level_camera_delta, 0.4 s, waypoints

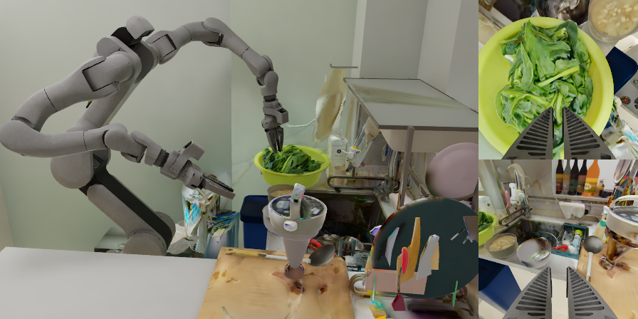R -32 586 1290, 84 53 14, 16 0 -99, 29. L 177 638 1888, 16 99 5, -83 17 -54, 17. Camera 796, 0 34 94, 100 0 0

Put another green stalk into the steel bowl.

R500500500500500500502 L501502498499501500496
